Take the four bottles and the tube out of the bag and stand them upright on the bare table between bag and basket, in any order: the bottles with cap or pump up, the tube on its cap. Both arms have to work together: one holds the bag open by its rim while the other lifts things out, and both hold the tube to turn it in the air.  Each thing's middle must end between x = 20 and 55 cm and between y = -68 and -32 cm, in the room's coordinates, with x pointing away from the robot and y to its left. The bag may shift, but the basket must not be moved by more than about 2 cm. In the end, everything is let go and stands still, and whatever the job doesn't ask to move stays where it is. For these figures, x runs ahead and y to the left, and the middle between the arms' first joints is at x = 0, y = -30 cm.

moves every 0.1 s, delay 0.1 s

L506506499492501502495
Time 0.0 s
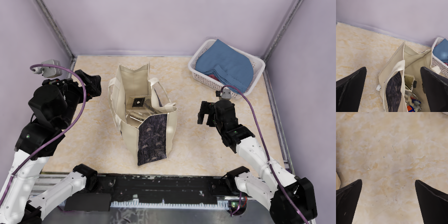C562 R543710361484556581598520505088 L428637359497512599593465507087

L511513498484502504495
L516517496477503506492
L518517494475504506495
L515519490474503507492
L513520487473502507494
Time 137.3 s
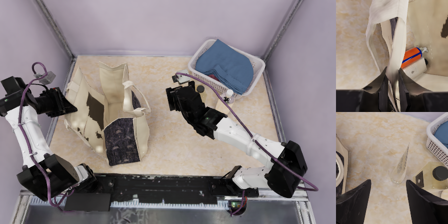C562 R507681370469537587593496535056 L404680356532570564591458501013

R488489498486472485490 L506492500504504501490
R489494492487470486484 L506492500504504501490
R492497486487468487490 L506492500504504501490
R493494480489467491484 L506492500504504501490
R492487478490466494490 L504492499504503501490
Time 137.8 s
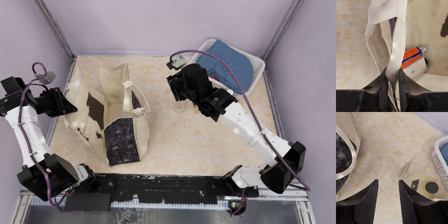C562 R505668370450548572579491560033 L404680356533570564591458499013

R486486477491466496485 L504492499503502501490
R481487476492466497491 L503493499503501501490
R470492475492467498487 L502494500
R463496475493469498493 L501495501
R465500479494474498495 L500496502
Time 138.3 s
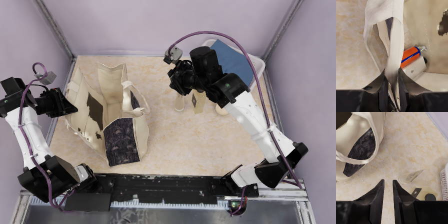C562 R500656365430551550554492584013 L405679355534569564591458497013

R460505482495479499500 L500497503
R455509482496483500500 L500497503
R450509484497485501500 L500497503
R458509489497489501500 L499497503
R457507494498491503500 L499497503
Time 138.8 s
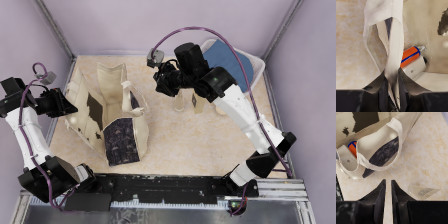C562 R486655358421552533535494594011 L405679355534569564591458497013

R455504496500492504500 L499497503
R448501495501492505500 L499497503
R454501497500493505500 L499497503
R454502499500495505500 L499497503
R454503501500496505500 L499497502
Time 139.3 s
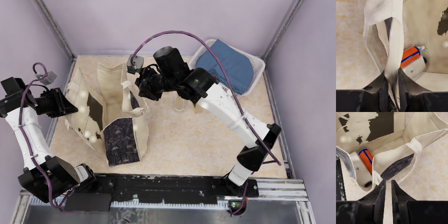C562 R471656354417551524524493597011 L405679355534569564591458497013

R448502499500495505500 L499498502
R455503499500495505500 L499498502
R455505499500495504500 L499498502
R455505498500496504500 L499498502
R448501497500495505500 L499499502
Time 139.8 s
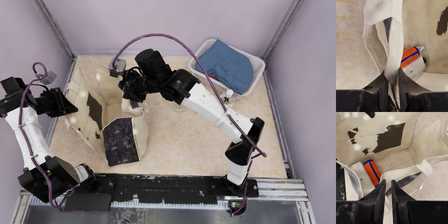C562 R457656352414548519518493598011 L405678355534569564591458496013

R455504497499495504500 L499499502
R455509497499495503500 L499499502
R455513497499495502500
R450513495499493503500
R458515494498494501500
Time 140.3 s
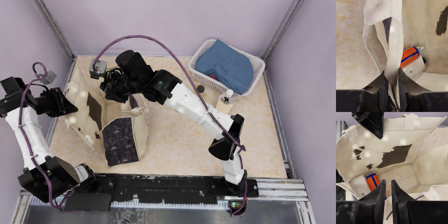C562 R441654350411543515512491599011 L405678355534568565591458496013

R468531495497493497500
R477544496496492493500
R479553495495490491500
R481546494496490492500
R485550494496489491500
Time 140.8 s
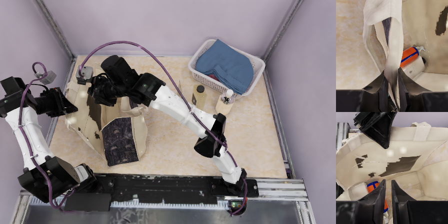C562 R430662350411545509506492599011 L405678355534568565591458497013

R490552493496488490500
R493555492496487489500
R494549494496489491500
R496554495495489489500
R498556496495489489500
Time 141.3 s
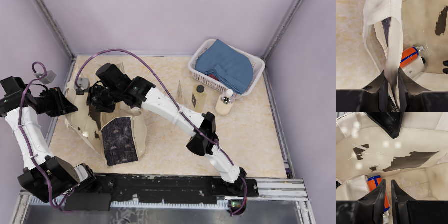C562 R428677349416554500497494600011 L405678355534568565591459496013

R500561496495488488500
R501554497495489489500
R515546499495489489511
R529537501494488490511
R542532502494487490508
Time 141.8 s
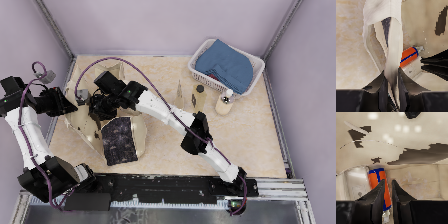C562 R428692347423564491486497599017 L405678355534568565591459496013

R538523503494490492500
R538514502496490496525
R534510498497489499525
R536515495497488499518
R525511498497490501500
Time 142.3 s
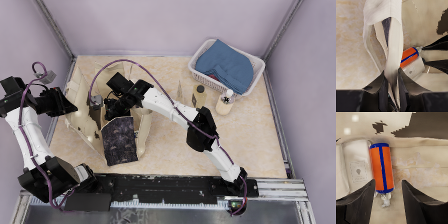C562 R441703348434572482477504597045 L405678355534568565591459496013

R517515501497491502529
R510517500497492502529
R509519497497493502521
R508517497497494502500
R507513498497495502500
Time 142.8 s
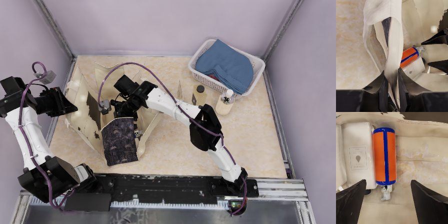C562 R447710349437574477470505595074 L405678355533568565591459496013

R506508499497495503500
R507509499496495503500
R508512498496496502500
R509514498495496501500
R508514498495497501500
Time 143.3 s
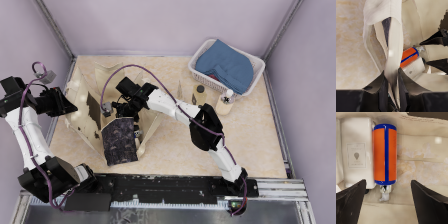C562 R448712349437574476467503594074 L405678355533568565591459496013

R507512497495497501500
R506511497495498501500
R506508498494498501500
R506507497494498501500
R506506497494498501500
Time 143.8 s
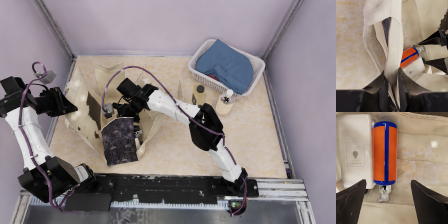C562 R448714349437574475466502594074 L405678355533568565591459496013

R506506498495498500500
R505506498495499500500
R503504498497499500500
R502504496497499500500
R501503496
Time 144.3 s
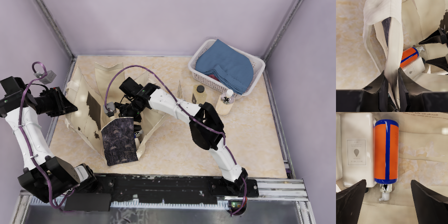C562 R449715349437572472465506594074 L405678356533568565591459496013

R500502498
hold
hold
hold
R493514499
R487527499501502499500
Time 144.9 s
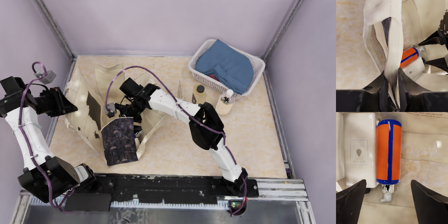C562 R449715348437572471464507593074 L405678356533568565591459496013

R484536498
R484543500500503499500
R487543500500503498500
R489539501500503498500
R490528506501503499500
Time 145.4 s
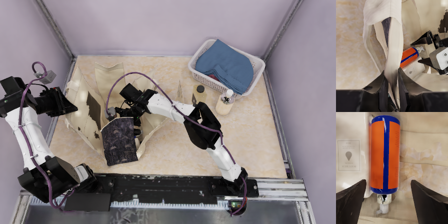C562 R447725348436571471465507593074 L405678356533568565591459496013

R489520511
R490520509
R491520508
R491518507
R491521506502502499500
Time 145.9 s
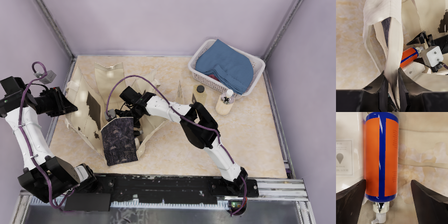C562 R446730349436571470465508593074 L405678356534568565591459496013

R491524506502502499500
R491526505502502499500
R491529505502502499500
R491531505502502498500
R492531505502502498500
R493530505503502498500
R493530505503502498500
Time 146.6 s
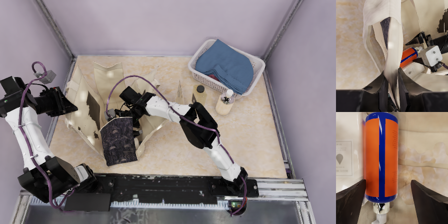C562 R445730349435570470465508593074 L405678356534568565591459496013

R494530505503502497500
R494530505503502497500
R494530505503502497500
R494530505503502497500
R494529505503502497500
R494530505503502497500
R494529505503502497500
R494529505503502497500
R495529505503502497500
R495529505503502497500
R500500500500500500500
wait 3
R499502498502500498500
R497502496503500497500
R497507496503500497500
R498510497503500497500
R498510497503500497500
R497511497503500497500
R497512498503500497500
R496513501503500497500
R495513503503500497500
R494514506503500497500
R493514508503500497500
R493513508504500498500
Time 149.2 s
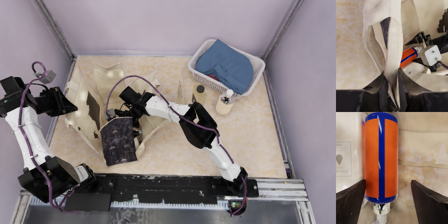C562 R445730349436570469466509594074 L405678356534568565591459496013

R494513508504500498500
R494513508505500499500
R494512508505500499500
R494512508505500499500
R494512508505500499500
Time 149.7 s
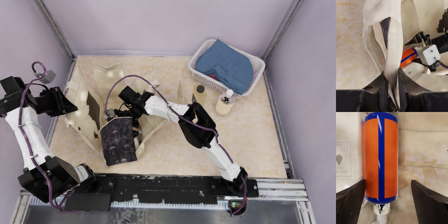C562 R444730349436570469466511593075 L405678356534568566591459496013

R494512507505500500500
R494511507505500500500
R494511507505500500500
R494511507505500500500
R494511507505500500500
R494511507505500500500
R494511507505500500500
R494511507505500500500
R494511507505500500500
R494511507505500500500
R494506510505500500500
R494501512505500500500
R493500517505500500500
R491498521505500500500
